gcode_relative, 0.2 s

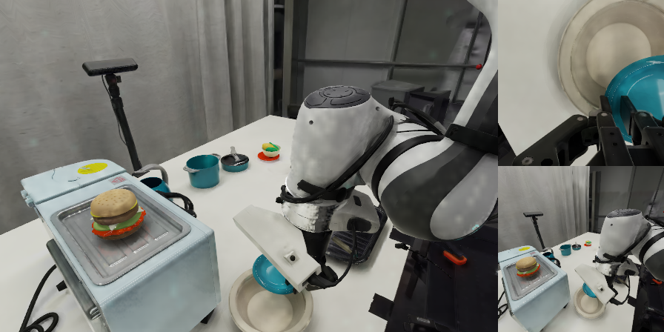R 409 182 79, 11 -3 -99, 93 -36 11, 17. Camera 291 501 488, 49 -74 -46, -84 -54 -3

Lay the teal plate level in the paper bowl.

G91 G1 X-0.1 Y10.3 Z-0.4 A0.0 B0.0 C0.0 S0.0
